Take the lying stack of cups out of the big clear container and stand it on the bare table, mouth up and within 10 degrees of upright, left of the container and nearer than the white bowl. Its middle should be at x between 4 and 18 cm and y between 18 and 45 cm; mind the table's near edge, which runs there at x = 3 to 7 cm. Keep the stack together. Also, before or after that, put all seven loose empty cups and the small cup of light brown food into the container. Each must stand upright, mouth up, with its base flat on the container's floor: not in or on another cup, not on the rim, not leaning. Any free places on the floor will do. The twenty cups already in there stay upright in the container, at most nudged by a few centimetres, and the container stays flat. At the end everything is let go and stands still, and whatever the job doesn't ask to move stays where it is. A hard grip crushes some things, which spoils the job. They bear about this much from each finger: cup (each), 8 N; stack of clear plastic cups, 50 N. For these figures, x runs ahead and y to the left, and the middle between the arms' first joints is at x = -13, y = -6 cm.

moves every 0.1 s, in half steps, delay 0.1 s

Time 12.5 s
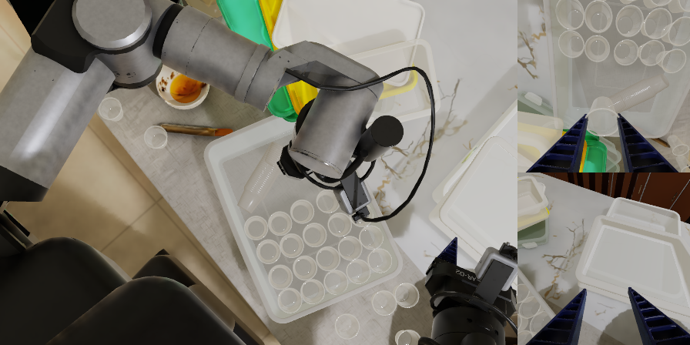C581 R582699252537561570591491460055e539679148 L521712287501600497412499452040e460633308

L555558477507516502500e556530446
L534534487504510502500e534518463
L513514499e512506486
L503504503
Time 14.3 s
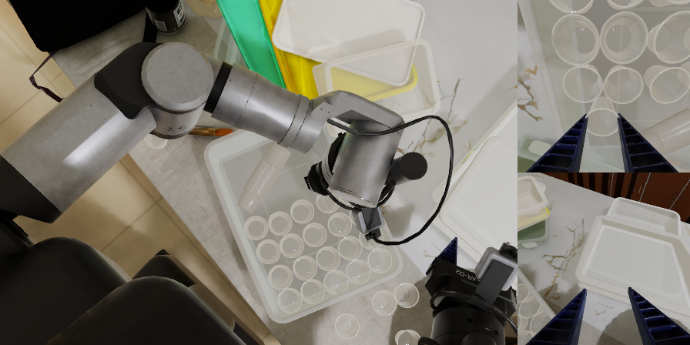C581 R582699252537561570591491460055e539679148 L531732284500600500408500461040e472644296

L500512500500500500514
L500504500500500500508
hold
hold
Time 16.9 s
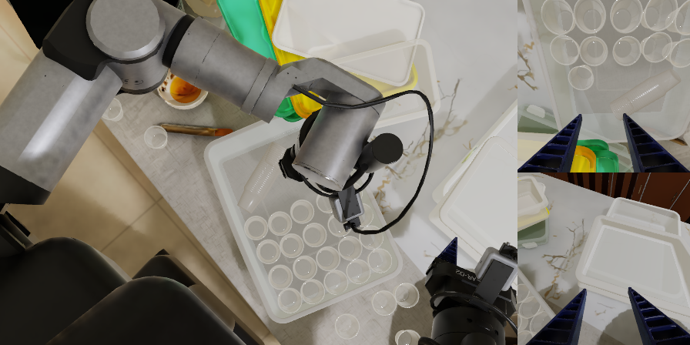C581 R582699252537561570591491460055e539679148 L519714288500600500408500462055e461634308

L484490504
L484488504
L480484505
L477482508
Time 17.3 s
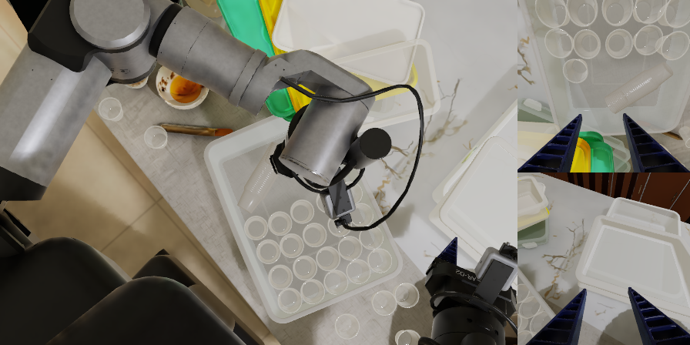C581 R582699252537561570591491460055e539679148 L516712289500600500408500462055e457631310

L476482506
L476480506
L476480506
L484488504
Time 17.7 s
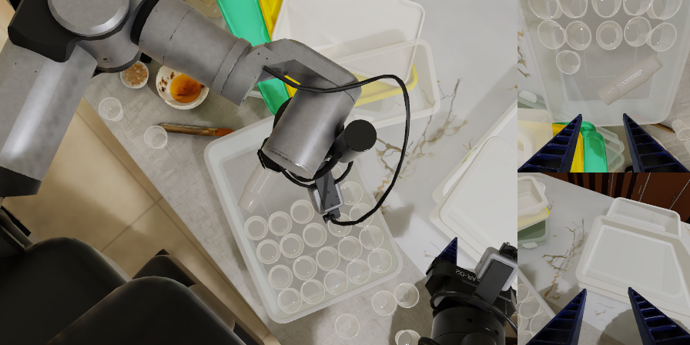C581 R582699252537561570591491460055e539679148 L511708290500600500408500462055e453629312

L494496500
hold
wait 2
L495502507500498500500e494500503
L479510525500492500500e475500512
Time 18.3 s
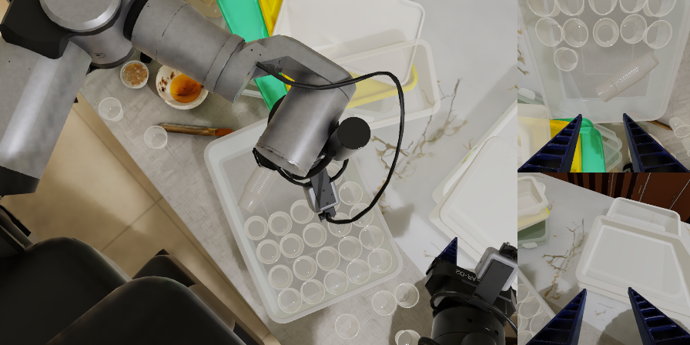C581 R582699252537561570591491460055e539679148 L510708291500600500408500462055e451628314

L458522549499484499500e447500522
L435536568500478497500e421500529
L411544577500474497500e400498530
L384548577499472499500e383494524
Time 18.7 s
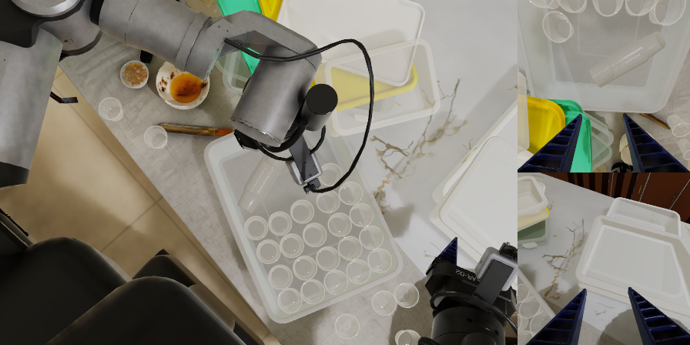C581 R582699252537561570591491460055e539679148 L500712302502600500413502450055e439628317

L364548574499468501500e371488513
L347546562499466501500e366480499
L337540547499466501500e365472486
L330532528498466504500e371464472
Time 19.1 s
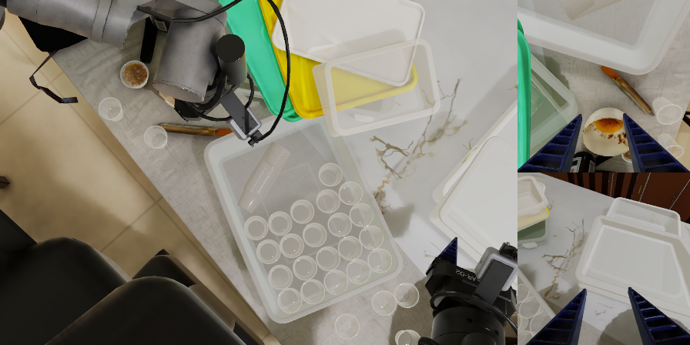C581 R582699252537561570591491460055e539679148 L472721317503600500427503431055e413624319

L337522512498468504500e384458460
L350512497498470504500e400454453
L370506486498474504500e417456451
L396500482499478501500e437460455
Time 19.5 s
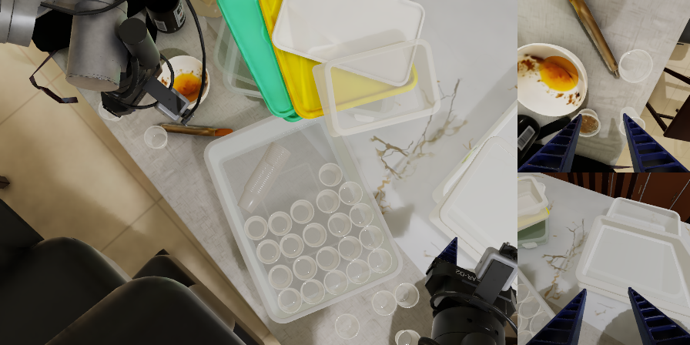C581 R582699252537561570591491460055e539679148 L440725320501600500445501417055e390616312

L424498483499484501500e455468463
L455498487499490501500e477480478
L483500494e492492491
L496500498
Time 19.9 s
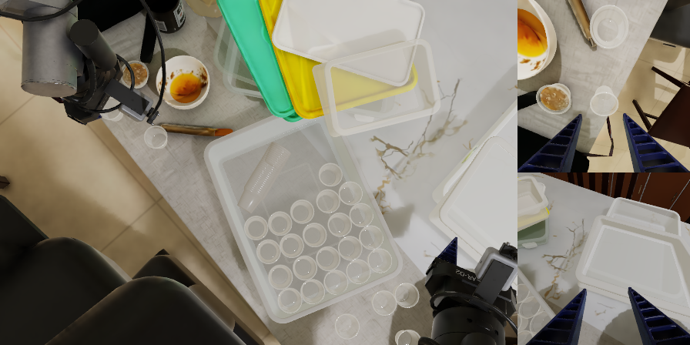C581 R582699252537561570591491460055e539679148 L427725317500600500453499411055e382610305

hold
hold
hold
L501512499501500499495
L501524499500500500495
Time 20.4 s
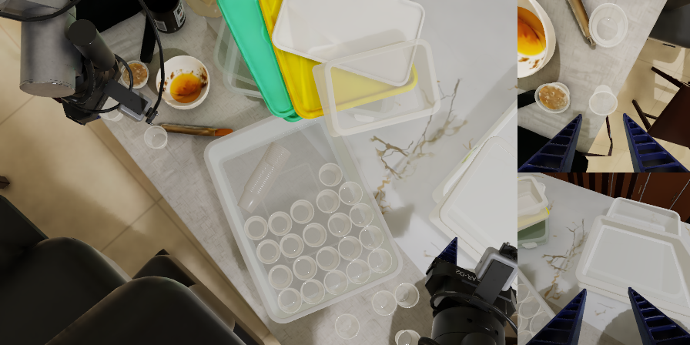C581 R582699252537561570591491460055e539679148 L427725317500600500454500411054e382611305

L497532494
L497530500
L496530498
L499530499
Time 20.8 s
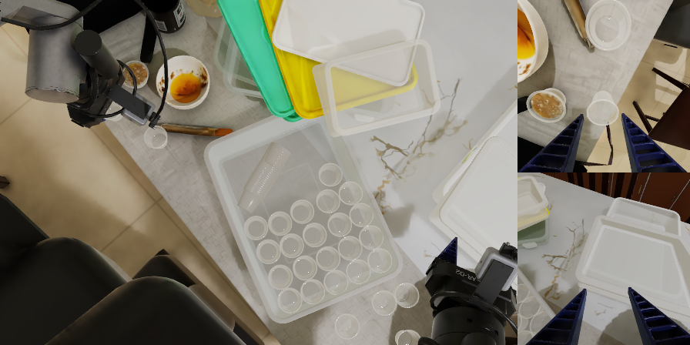C581 R582699252537561570591491460055e539679148 L427730316500600500454500411051e383613307

L499528499
L497516500500500500495
L497506500501500501495
L499502501501500501495
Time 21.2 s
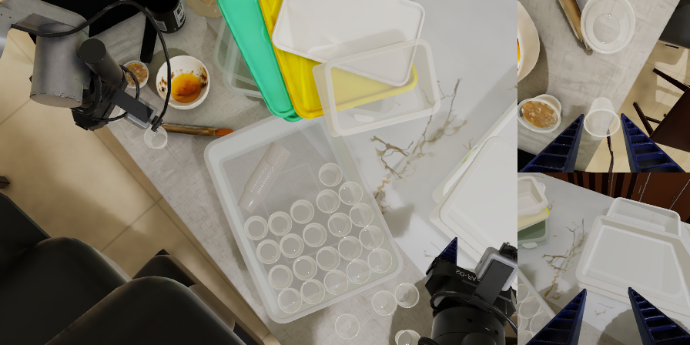C581 R582699252537561570591491460055e539679148 L427734316500600500454500411048e385616309

L499500499500500500495
L500500500500500500495
L500500500500500500495
L500500500500500500495
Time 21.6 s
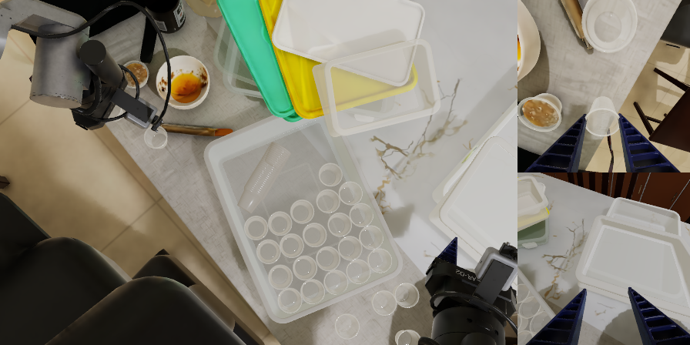C581 R582699252537561570591491460055e539679148 L427735316500600500454500411042e385616309

L500500500500500500495
L500500500500500500495
L500500500500500500495
L500488500500500500508
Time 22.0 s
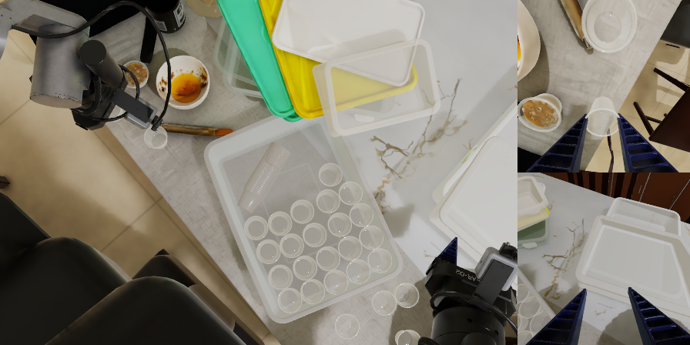C581 R582699252537561570591491460055e539679148 L427735316500600500454500411040e385616309

L500476500
L501474501
L501486501
L501494501
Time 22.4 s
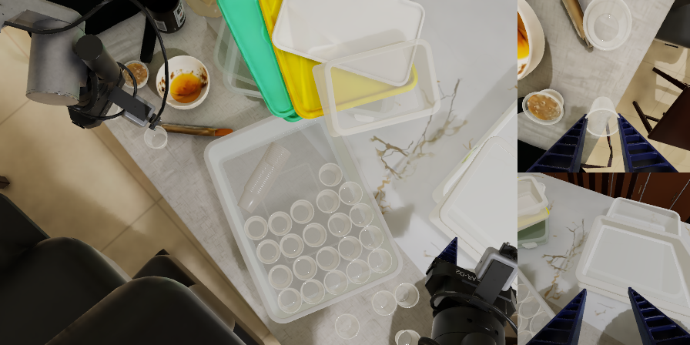C581 R582699252537561570591491460055e539679148 L427731316500600500454500411040e384614307

L510490496
L519484491
L525482488
L525482488
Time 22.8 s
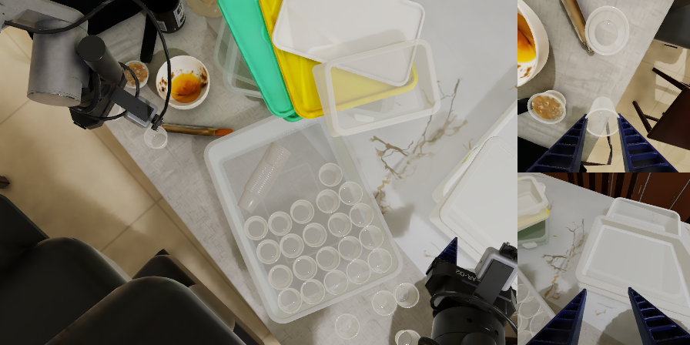C581 R582699252537561570591491460055e539679148 L428729315500600500454500411040e384613307

L526482490
L526482490
L517488492
L516488494
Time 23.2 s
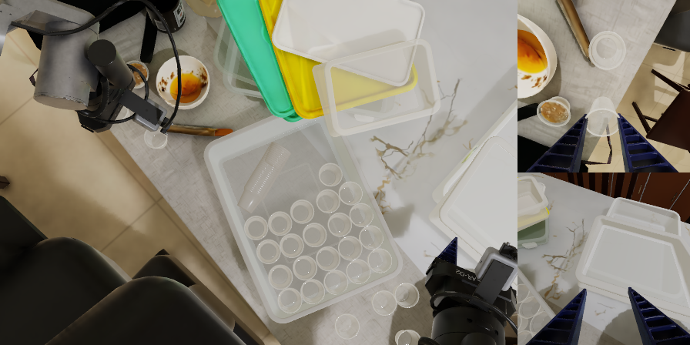C581 R582699252537561570591491460055e539679148 L433726313500600500454500411040e385613308

L519484491
L525482488
L525482488
L525482488
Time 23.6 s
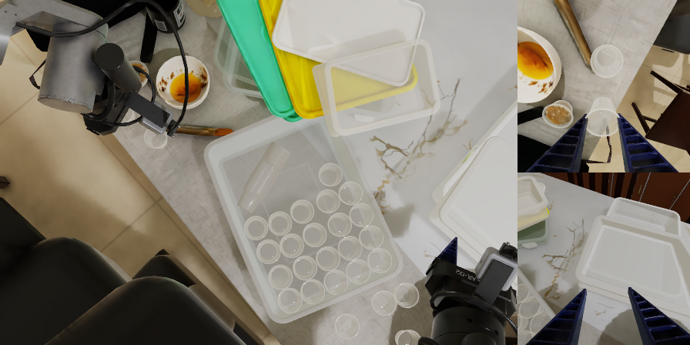C581 R582699252537561570591491460055e539679148 L436723311500600500454500411040e386613309

L526482490
L517488492
L516488494
L519486491
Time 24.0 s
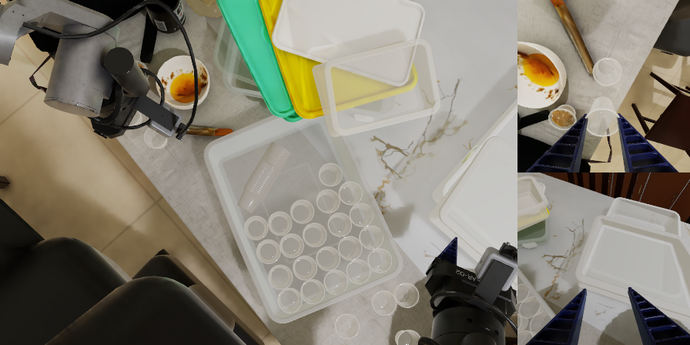C581 R582699252537561570591491460055e539679148 L440720309500600500454500411040e388614310

L525482488
L525482488
L525482488
L523482490
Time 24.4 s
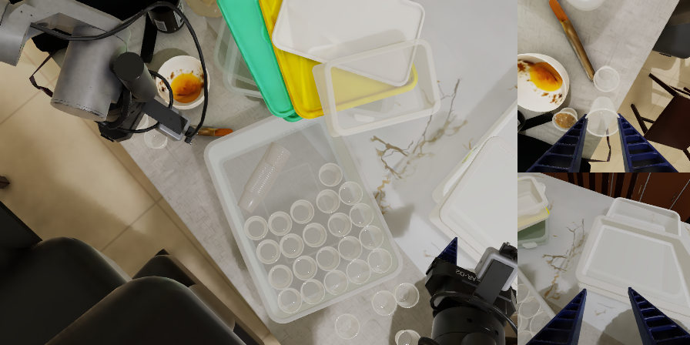C581 R582699252537561570591491460055e539679148 L444717307500600500454500411040e390614311

L516488494
L507494499
hold
hold
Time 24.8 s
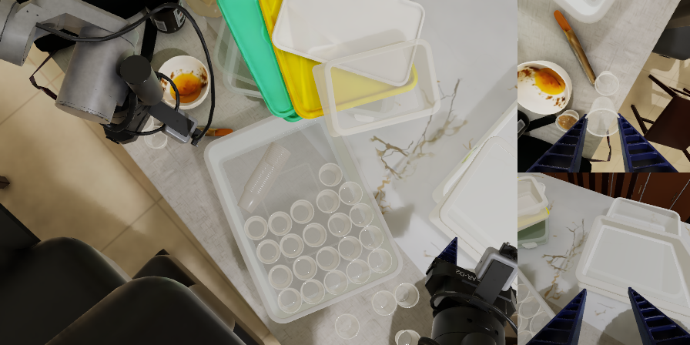C581 R582699252537561570591491460055e539679148 L447715306500600500454500411040e392614312

hold
L506500500e506502503
L516502496500494500500e515508508
L531504493500486500500e529516517
L546504491500480500500e544524522
L559506487500476500500e556528525
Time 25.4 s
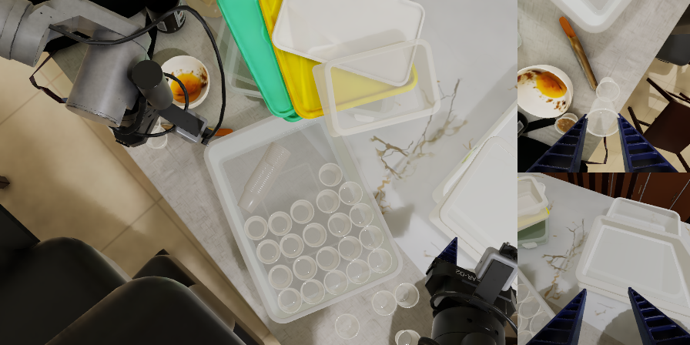C581 R582699252537561570591491460055e539679148 L451715305500600500460500408040e397617315

L567506482500472500500e566532524
L575504475501470499500e573532520
L578502469500470497500e577532516
L576500465500470497500e579532512
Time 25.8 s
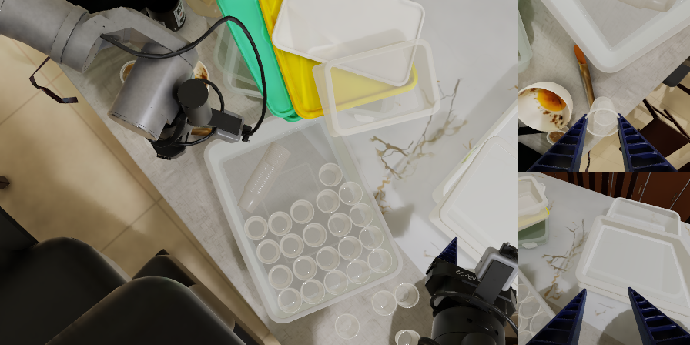C581 R582699252537561570591491460055e539679148 L465717300500600500481500402040e410623319

L572498460500468500500e580532505
L568498456500470500500e579530500
L560496459500474500500e570524496
L547496465500480500500e557520494
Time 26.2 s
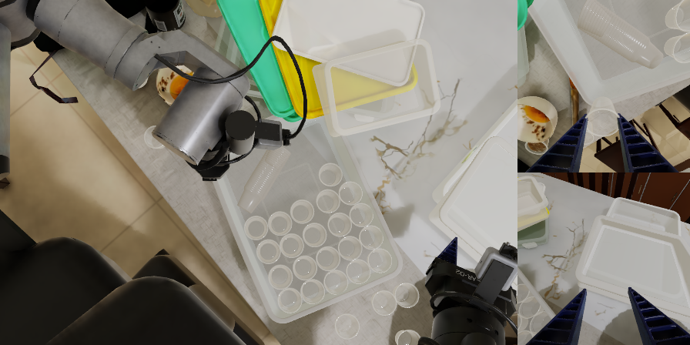C581 R582699252537561570591491460055e539679148 L479716291500600500503500400040e426629320

L535496473500484500500e543514493
L520498484500490500500e526508495
L510498493e511502498
L503500500
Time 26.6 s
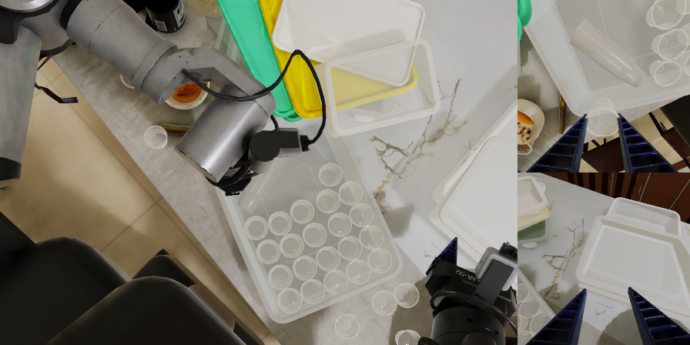C581 R582699252537561570591491460055e539679148 L485716286500600500513500401040e433632319

hold
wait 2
L500512500
L500524500
L499532499
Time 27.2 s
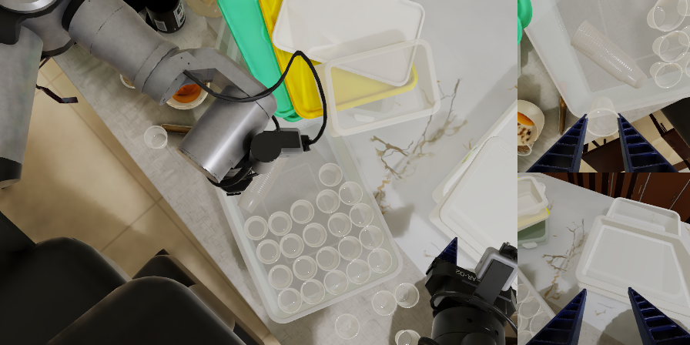C581 R582699252537561570591491460055e539679148 L485717286500600500513500401040e434633319

L500532500
L500530500
L500524500
L500524500
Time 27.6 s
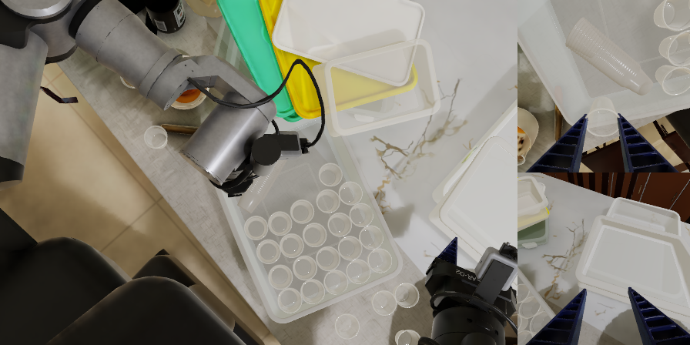C581 R582699252537561570591491460055e539679148 L485722286500600500513500401040e434636319

L501528499
L499532499
L500532500
L500530500
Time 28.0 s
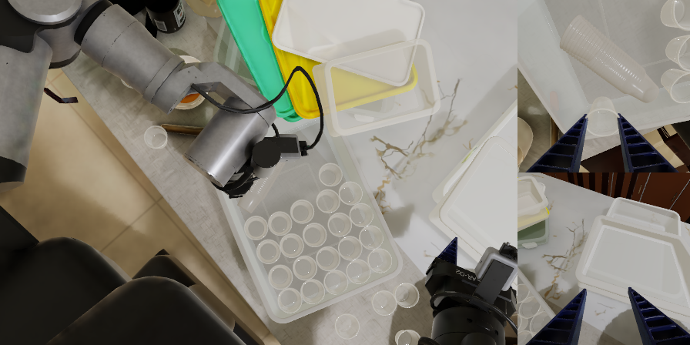C581 R582699252537561570591491460055e539679148 L485728287500600500513500401040e435639318

L500524500
L499518499
L500516500
L501510499500500500514
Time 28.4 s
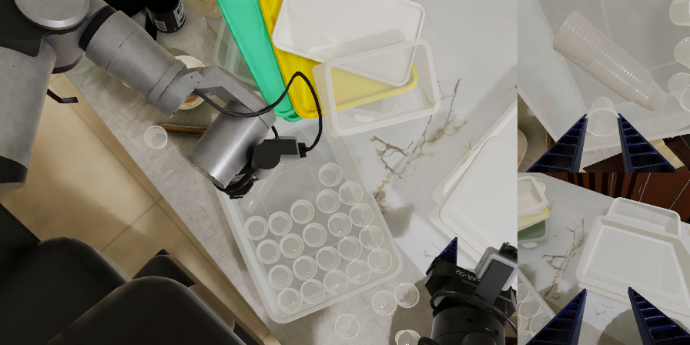C581 R582699252537561570591491460055e539679148 L485732287500600500513500401040e435641318

L499504499500500500507
hold
hold
hold
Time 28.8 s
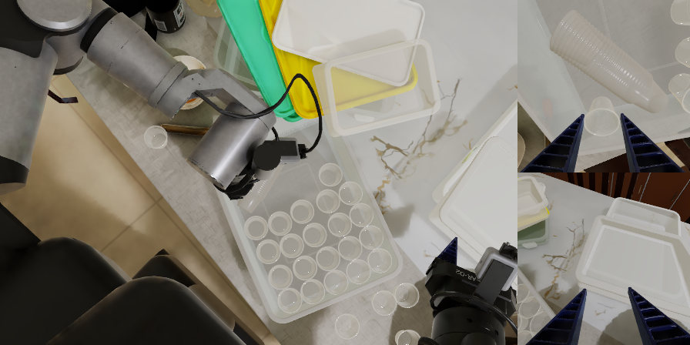C581 R582699252537561570591491460055e539679148 L485733286500600500513500401048e435642317

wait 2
L500490500
L500476500
L503468500
L504468502
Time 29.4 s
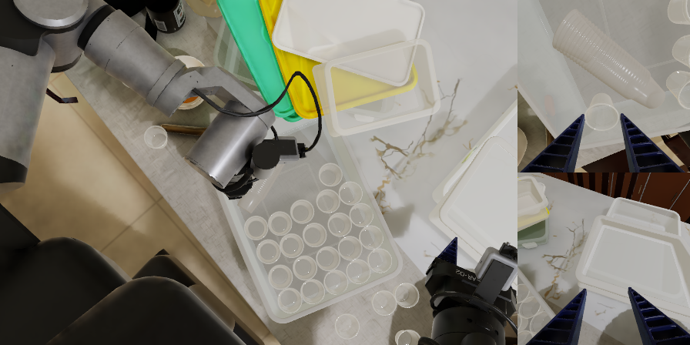C581 R582699252537561570591491460055e539679148 L485731286500600500513500401048e435640318

L501470501
L495472507500500500521
L491474511500500500521
L488476514501502499513
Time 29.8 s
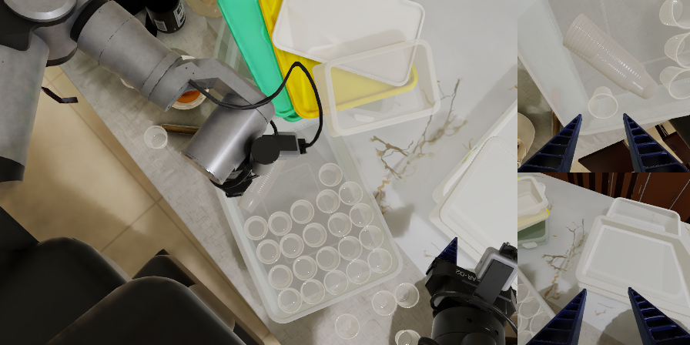C581 R582699252537561570591491460055e539679148 L485726287500600500514500401055e434637318

L488476514
L488476514
L488474514
L491480511
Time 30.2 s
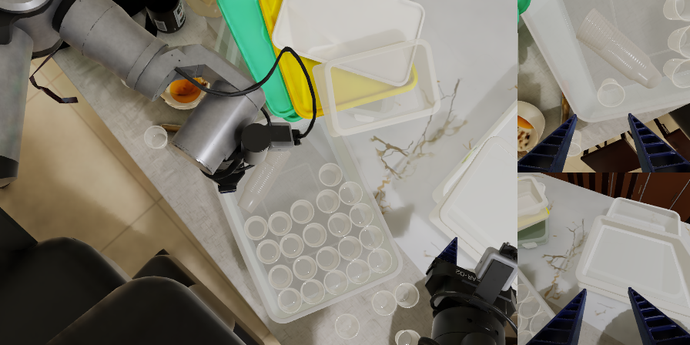C581 R582699252537561570591491460055e539679148 L482721290500600500513500401068e430634319

L497490506
L499496501
hold
hold
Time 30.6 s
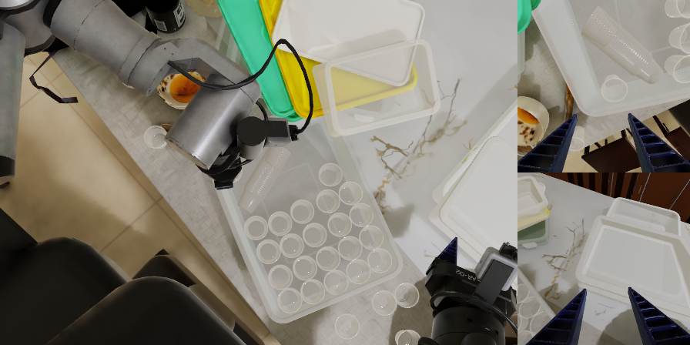C581 R582699252537561570591491460055e539679148 L481719291500600500513500401068e427632320

hold
L498500504e497500500
L491504514499500501500e484500501
L479510530496500501500e466498501
L467514547493500501500e448496502
L455518560492500500500e435494500
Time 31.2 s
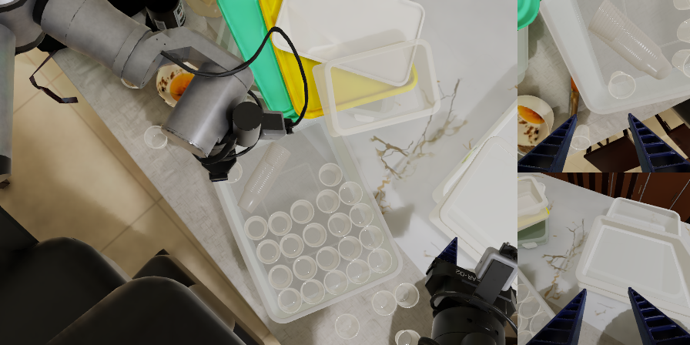C581 R582699252537561570591491460055e539679148 L478720295500600498512498401068e423632320

L445520573493500498500e427490497
L432520582496500498500e424484491
L421516586e423480487
L413512588500502500500e426476481
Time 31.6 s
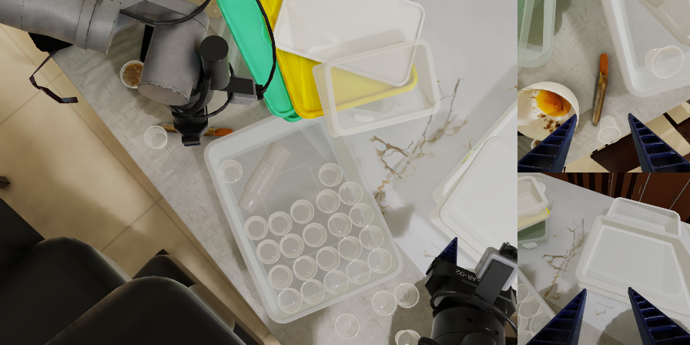C581 R582699252537561570591491460055e539679148 L466723310501600494509494401068e408629319

L407508588503504500500e432472479
L406502584506502500500e437470476
L412498573507502502500e446472477
L424496562507502502500e458474478
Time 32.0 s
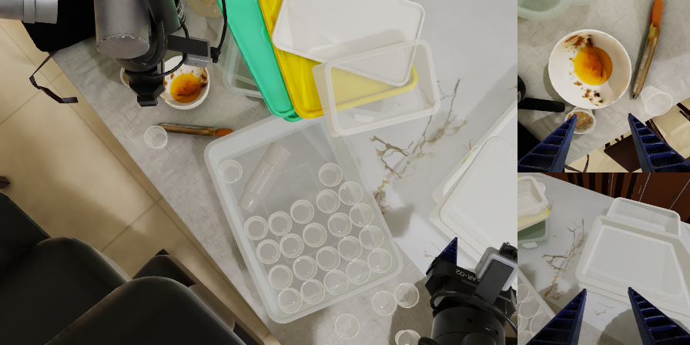C581 R582699252537561570591491460055e539679148 L447724328501600496505496400068e395623315

L442494546506502500500e471478483
L463496528e482486489
L485500511e493496495
hold
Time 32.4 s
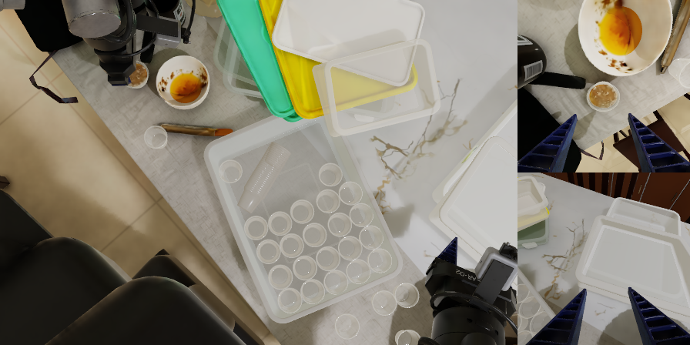C581 R582699252537561570591491460055e539679148 L437723336500600500504500400068e389619312

hold
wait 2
L500512500500500500495
L500524500500500500495
L500530497
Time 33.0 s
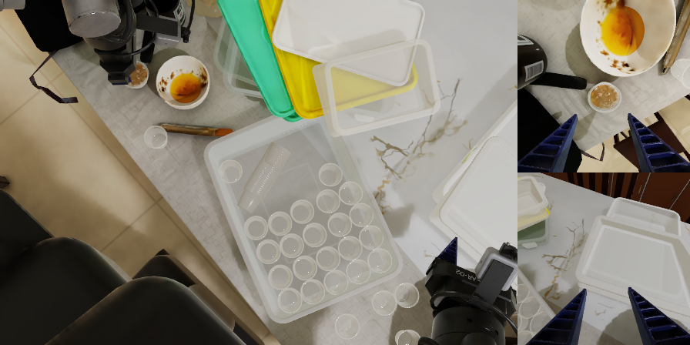C581 R582699252537561570591491460055e539679148 L437725336500600500504500400065e389620312

L499530499
L499528499
L499528499
L499530499
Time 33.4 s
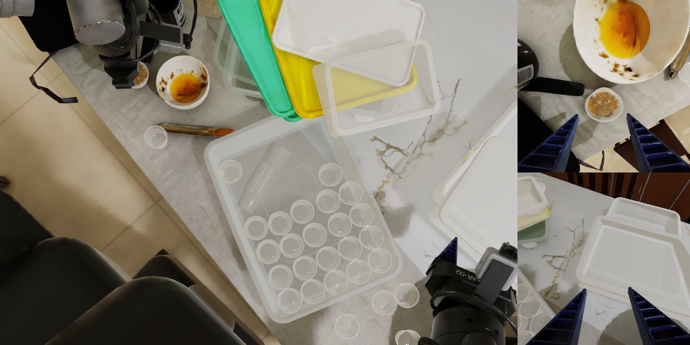C581 R582699252537561570591491460055e539679148 L437730336500600500504500400064e391623313

L499532499
L497530497
L499526499
L499516499501500501495
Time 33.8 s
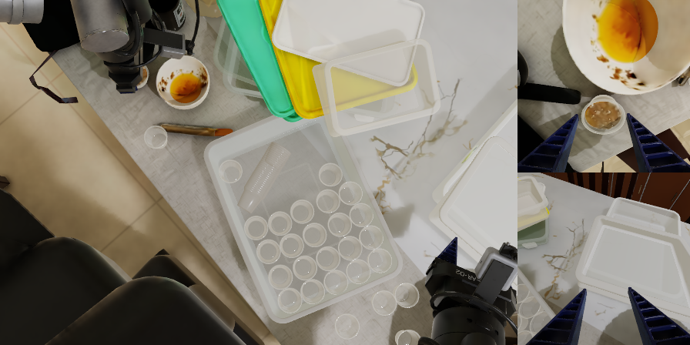C581 R582699252537561570591491460055e539679148 L437736336500600500504500400064e392626314

L500506500501500501495
L500502497500500500495
L500500497500500500495
L499500499500500500495
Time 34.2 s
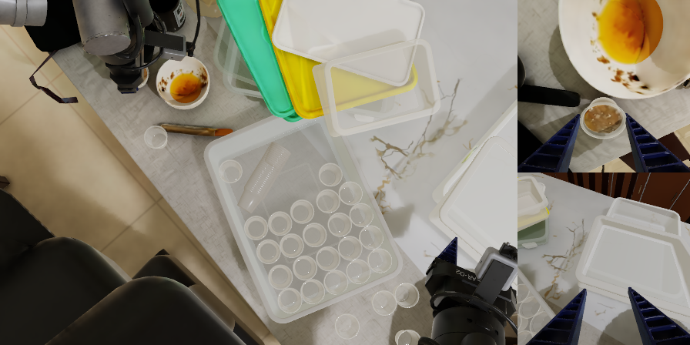C581 R582699252537561570591491460055e539679148 L437738336500600500504500400058e392627314

L499500499500500500495
L500500500500500500495
L500500500500500500495
L500500500500500500495
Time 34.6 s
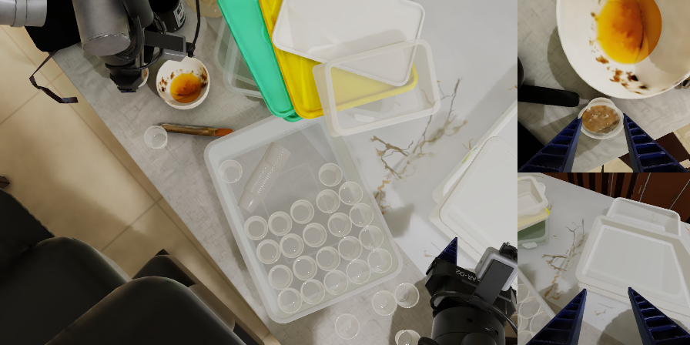C581 R582699252537561570591491460055e539679148 L437738335500600500504500400053e392627314

L500500500500500500495
L500500500500500500495
L500488500500500500508
L500476500
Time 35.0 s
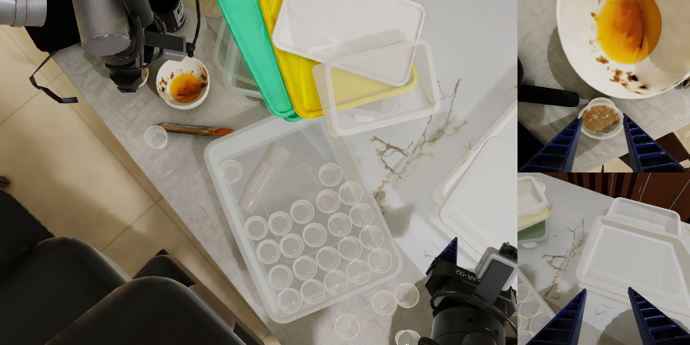C581 R582699252537561570591491460055e539679148 L437737335500600500504500400053e392627314

L501474501
L503474500
L503470500
L503468500
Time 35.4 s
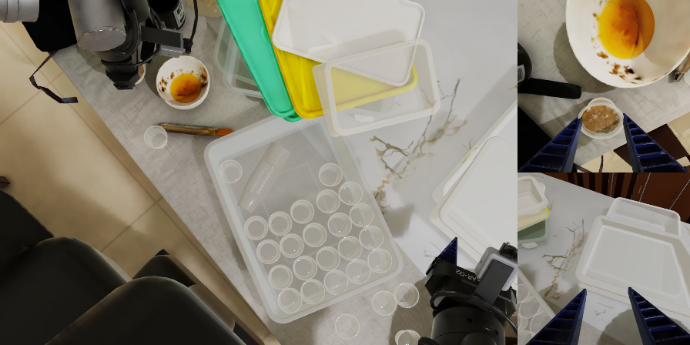C581 R582699252537561570591491460055e539679148 L436732335500600500504500400053e391624313

L503470500
L503470500
L503468500
L503468500
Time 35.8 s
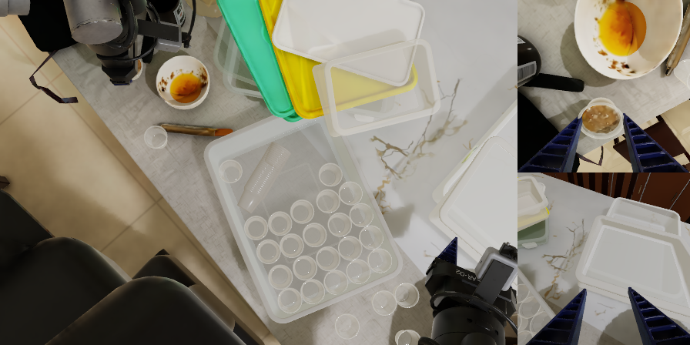C581 R582699252537561570591491460055e539679148 L436726335500600500504500400053e390621312

L503470500
L509472498
L516474494
L520476490
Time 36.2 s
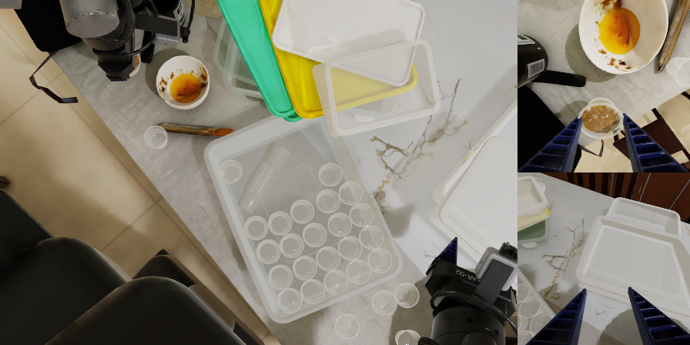C581 R582699252537561570591491460055e539679148 L437721335500600500504500400053e389618311

L519476491
L519474491
L519474491
L516480494
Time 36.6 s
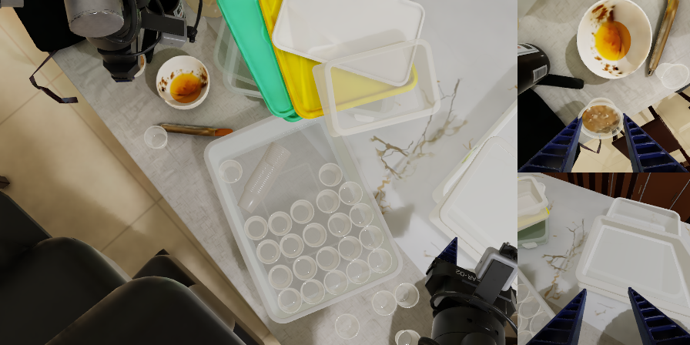C581 R582699252537561570591491460055e539679148 L441716333500600500504500400053e389617312

L509490498
L504496499
hold
hold
